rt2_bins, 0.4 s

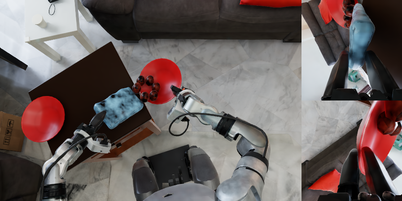R 351 -118 782, 57 15 -80, 51 70 50, 7. L 325 147 870, 58 -60 -55, -22 54 -81, 25. Camera 137 -56 1615, 24 4 -97, -30 -95 -12

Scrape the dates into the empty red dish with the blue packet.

0 128 128 127 129 127 128 255 145 105 122 128 128 118 255
